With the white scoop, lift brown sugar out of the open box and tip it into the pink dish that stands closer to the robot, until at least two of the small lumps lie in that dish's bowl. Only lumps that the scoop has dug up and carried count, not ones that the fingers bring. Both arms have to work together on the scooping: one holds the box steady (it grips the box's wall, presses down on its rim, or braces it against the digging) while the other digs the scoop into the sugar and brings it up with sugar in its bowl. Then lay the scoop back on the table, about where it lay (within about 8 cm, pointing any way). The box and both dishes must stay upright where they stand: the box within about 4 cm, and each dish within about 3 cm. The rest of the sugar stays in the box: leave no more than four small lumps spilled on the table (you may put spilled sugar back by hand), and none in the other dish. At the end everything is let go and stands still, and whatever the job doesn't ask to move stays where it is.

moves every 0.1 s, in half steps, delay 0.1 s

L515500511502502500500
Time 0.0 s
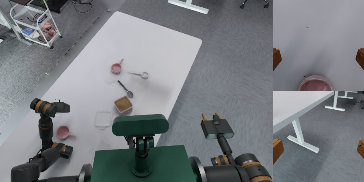C560 R609755361494534594600503505072e620755219 L394749363499595532600499507072e391752310

R500508498 L533498520506508498500
R500508498 L556496538510512499500
R500504498 L575496551512514499500
L592496560514520497500
R500504500 L602496569516522497500
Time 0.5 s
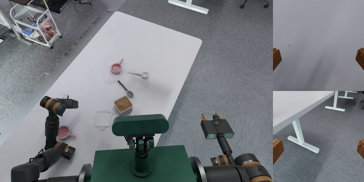C560 R609755361494534594600503505072e620755219 L410749375503591541600498496072e396752312

L606496571516520499500
L606494569516520499500
L606496571516520495500
L604498571514518493500
L604500571514518493500
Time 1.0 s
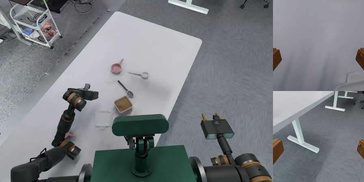C560 R609755361494534594600503505072e620755219 L438749395514584553598497479072e405750316

L606502571514516493500
L606504569513514489500
L604508569511514487500
L602510571511512487500
L604512569511512487500
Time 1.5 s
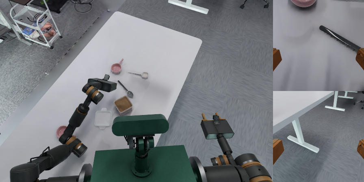C560 R609755361494534594600503505072e620755219 L466752416529574560594492466072e415746320

L606516569509512485500
L604516569507510482500e561474512
L602516569507508482500e563468514
L608512569509508481500
L596508562509508483500
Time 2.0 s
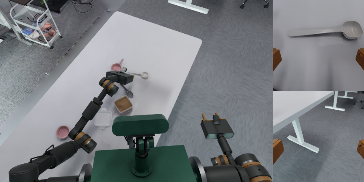C560 R609755361494534594600503505072e620755219 L494758435545563563588481456072e428738324

L583506556507508484500
L559504540505506490500
L542498527505504492500
L523496514
L508490503
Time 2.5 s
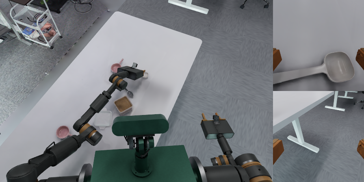C560 R609755361494534594600503505072e620755219 L508761445553556563584475452072e435728330

L504492498e512498497
L504492500e512496497
L506494498
L506494498
L504496500
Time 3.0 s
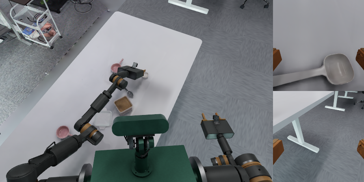C560 R609755361494534594600503505072e620755219 L508760445553556563584475451072e436728329

hold
hold
hold
hold
L498514502
L496530506
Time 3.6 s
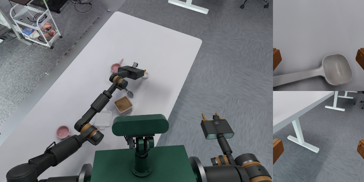C560 R609755361494534594600503505072e620755219 L508761446554555563583475451072e437728329

L496536504
L496536502
L495524492498504502500
L491512481498508502500
L490506475500510502500
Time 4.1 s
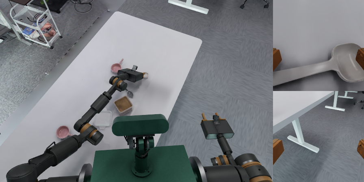C560 R609755361494534594600503505072e620755219 L507767444555556561582475449072e435729329

L490504471500512502500
L488506471502514506493
L488506471503516508493e485522489
L490508471507524511487e480518493
L490510469511530515489
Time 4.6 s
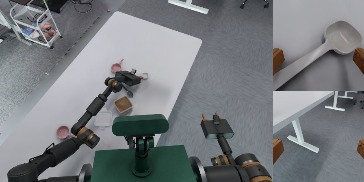C560 R609755361494534594600503505072e620755219 L505769436561559553574482435061e429735327

L490508471513530515484
L496508472515530513487
L501506478513524509487
L505506488512520505490
L510502507510512495493
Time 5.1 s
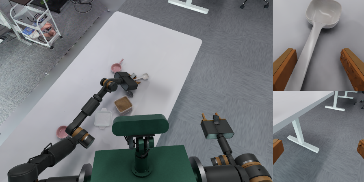C560 R609755361494534594600503505072e620755219 L505770429568559543555498416038e424736328

L513500523509504489500e518492501
L514500525511502489500e524488504
L519498523509502487500
L509500513502502494500
L500498504
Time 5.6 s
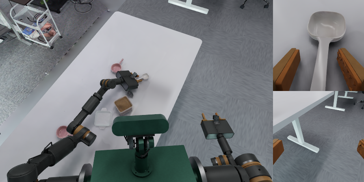C560 R609755361494534594600503505072e620755219 L508771434575549545552500415035e425733329

hold
hold
hold
L500500502500500500465
L500500500500500500465
L500498500502500500474
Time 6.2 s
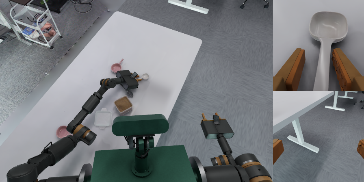C560 R609755361494534594600503505072e620755219 L508771434574549545552500415014e426732329

L500500500500500498486
L500502500500500500492
L500500500500500500492
L500498500500500500492
R482500503500498500500
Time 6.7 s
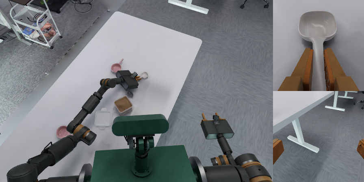C560 R609755361494534594600503505072e620756221 L508771434574549545552500415009e426733329

R464500506498496500500
R435498510498492500494e516516533
R411494514498488498494e521524549
R389494517496484498491 L497484492498500502492
R376492520496484500493 L491470485496500506492
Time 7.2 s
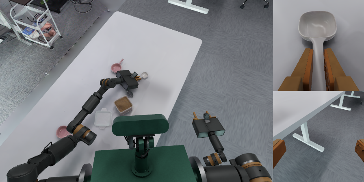C560 R589754363486537592599502514064e620761231 L508770433574550545552499415009e425733329

R374490522496484500491e478538589 L482450473495500510492
R372488522498484500493e485534599 L476428462493500514492e499516490
R372490520498482498491 L467428446489500521492e503508492
R376492520496484498492 L460440431484500525492
R376490522498486498490e455516599 L453454425484500529492
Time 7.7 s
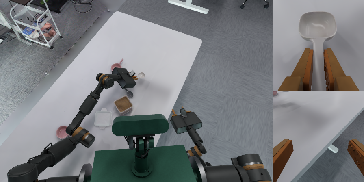C560 R552753369472541587595501530049e608768256 L499753418562569537552499415009e424735328

R374490522498484500493e463510606 L451472423484500531492
R374492520496482498491 L451482421482500531492
R376490522496484498493 L449486420482500531492e518494501
R374490520496486498491 L449486420484500531492e528496498
R377492518496486498493e446482587 L455484419482500529492
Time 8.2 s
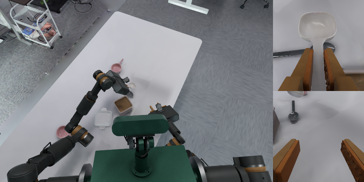C560 R521752374462545581591501542036e594769275 L485749398540588525553500415009e424733330

R389488517498486500492e462480586 L453486421482500529492
R403492516498486498494 L451484421482500531492
R429494511498490500495 L453486423482502529492e534494496
R451494509500494500500 L455486427484502527492e541498491
R476498504 L470490444489500519492
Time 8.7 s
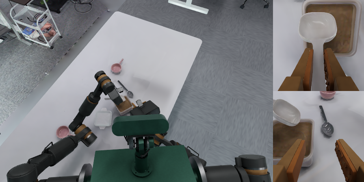C560 R498750377454548575585501552028e583764290 L472745376513599508552500415009e429731330

R496500502e507496520 L478494462491500513492
Re511498517 L489496481495500508492
Le510502495
hold
hold
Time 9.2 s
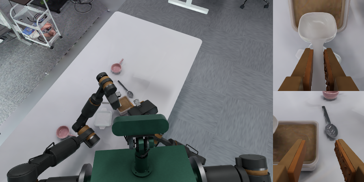C560 R497751378454548575585501552027e583764292 L469744372506600505552501415009e433731329

hold
hold
R496514506
R489528509
R489538511
R491540511
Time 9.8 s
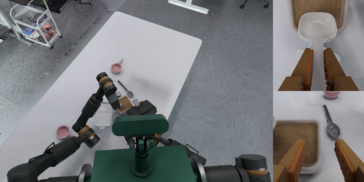C560 R495755379453547575585501552027e584764292 L469744372506600505552501415009e433731329

R495532508
R498524504
R500512500498498500473
R502502500498498500473
R500500500500500500483
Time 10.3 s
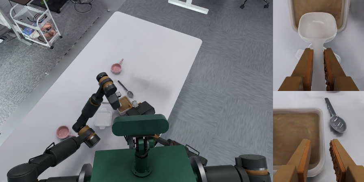C560 R494760380453548574585502553006e585764291 L469744372506600505552501415009e433731329

R500500500500500500494
hold
hold
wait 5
L504514496496498506492
L509528493491494513492
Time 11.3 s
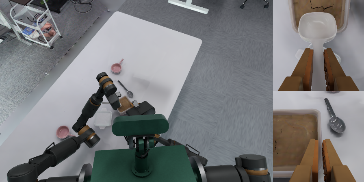C560 R494760380453548574585502553003e585764292 L469745371505600504553500415009e434730329

L506526500489496517492
L503518508491498515492
L501512514491498513492e526480504
L499510518491500513492e528476504
L503510514493500512492
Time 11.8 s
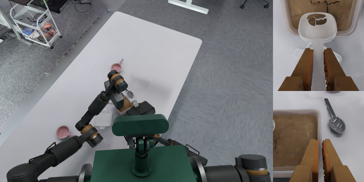C560 R494760380453548574585502553003e585764292 L470750374490599494554501416009e438727330

L503510510495500508492
L505512508498500506492
L507514509
L513510511500498498492e523498491
L519506513502498494492e527500488
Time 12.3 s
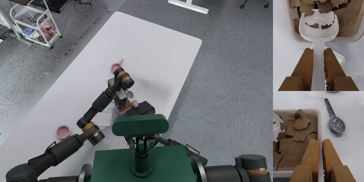C560 R494760380453548574585502553003e585764292 L471752377485599493556502417009e441723330

L525504510503500492492
L521502511505500492492
L517504511507502490492
L517504511509502487492
L508508505513502479492e500542474
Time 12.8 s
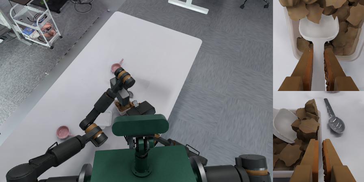C560 R495760380453548574585502553003e585764292 L478754380495600498554501416009e443726327

L498510500516502473492e490560463
L498512496516504471492
L496512498518504471492
L494512500516504469492
L492512499516504469492
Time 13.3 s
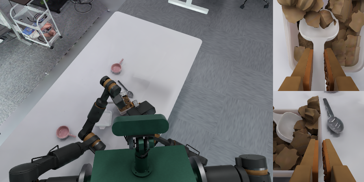C560 R495760381453548574585502553003e585764292 L477756380523597513550500413009e438740319

L490510499514508471492
L490508499512512471492
L488508503514514471492
L488508503514514471492
L488506501512514471492
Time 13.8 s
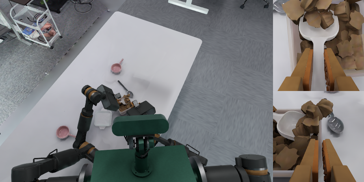C560 R495760381453548574585501553003e585764292 L476758381552583522539500408009e430751310

L486506501510514471492
L490500505508518470492
L489496507506522472492
L487492509506522474492
L487488513504524476492
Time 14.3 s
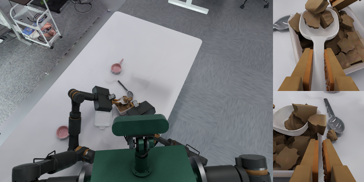C560 R495760381453548574585501553003e585764292 L473757382576563515520499402009e422755308

L489486511504526476492
L491486511504524476492
L491490511501520480492
L491488509501518482492
L494496506501510492492
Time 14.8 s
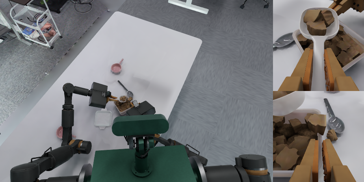C560 R495760380453548574585501553003e585764292 L472754384589545498497500400009e415751313

L498498504
hold
hold
hold
hold
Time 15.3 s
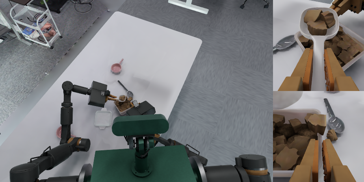C560 R495760380453548574585501553003e585764292 L471754385590544497497499400009e413749315

L486498493502500506492
L475498486501502512492
L460500475501504518492
L446500468501504522492
L430500461499504514492
L419500455498506506492
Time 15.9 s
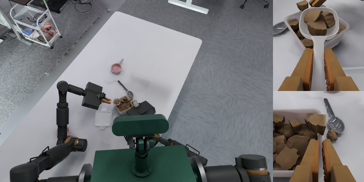C560 R495760380453548574585501553003e585764292 L459753377582557494493499400009e407750314

R500500500500500500519 L413502452498506504492
R500500500500500500519 L411502450498504502492
R500500500500500500512 L411502450498504500492
L411502450498506502492e437506476
R502484498 L409502450496506502492e435504476
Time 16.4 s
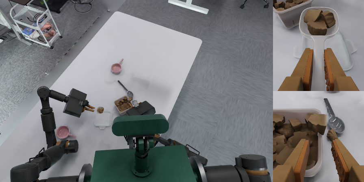C560 R495760380453548574585501553021e586765291 L435753363581558487487497401009e394752309

R504466494 L409502450
R523464479 L411502450498504502492
R540470467 L409504448496506502492
R553480457 L411506450496506500492
R561488452 L411508450498506502492
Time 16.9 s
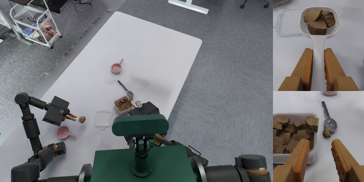C560 R502753374453548574585502553021e589766289 L411753349579558481481494402009e379752302

R563494452 L413510452498504502492
R561494454e556512478 L415514452498504500492
R549492463e551506491 L429514459498504500492
R536494472 L440514466496502502492
R517498485 L456510475e456490469
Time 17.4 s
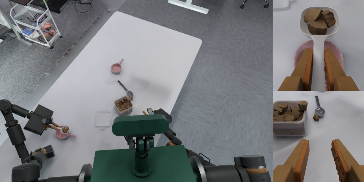C560 R517751363453548574585502553021e600769283 L390757337578558476477492403009e367751295

R504500496 L469506482500502500492e460490471
Re509498513 L483504489
Re509498513 L496502498
hold
hold
